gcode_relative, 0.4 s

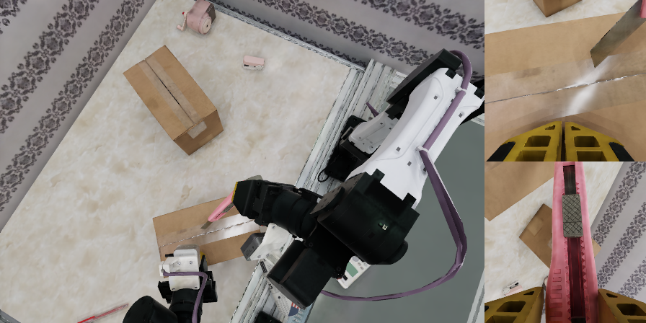R 193 -35 296, 75 -4 -66, 63 34 70, 34. L 236 131 177, 35 -60 -72, -85 -52 2, 0. Camera 171 6 767, 11 -17 -98, -89 -46 -2

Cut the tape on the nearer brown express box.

T1 G91 G1 X-1.4 Y1.5 Z-21.7 A2.8 B-1.1 C-2.4 S0.0
T2 G91 G1 X-0.1 Y0.2 Z0.1 A0.1 B0.0 C0.0 S0.0
